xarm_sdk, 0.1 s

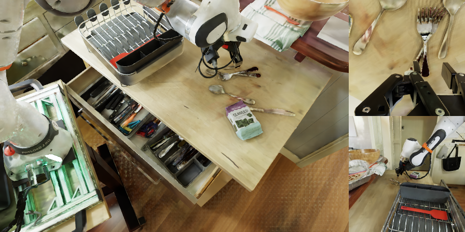R 739 -31 100, 35 -12 -93, 27 96 -2, 35. Camera 242 -433 778, 22 40 -89, 88 -48 1
arm.set_servo_cartesian([739.0, -31.3, 100.3, -179.0, 21.5, 164.5])
arm.set_gripper_position(344)

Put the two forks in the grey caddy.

arm.set_servo_cartesian([761.0, -37.5, 82.2, -179.8, 23.4, 162.6])
arm.set_gripper_position(338)
